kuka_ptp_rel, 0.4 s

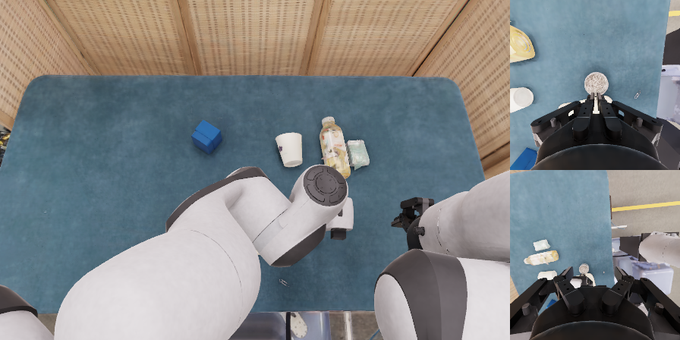R joints -1 -40 0 -153 0 113 46, 335 -254 309, 1 0 -100, -100 3 -1, 85. L joints -35 20 -6 -128 4 148 2, 410 -110 75, 0 0 -100, -100 1 0, 7. Camera 250 -12 859, 36 2 -93, 8 -100 1

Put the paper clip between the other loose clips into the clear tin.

L: PTP_REL {A1 -1.45, A2 1.04, A3 0.08, A4 0.80, A5 0.00, A6 0.15, A7 -3.73}
L: GRIP(0.0)
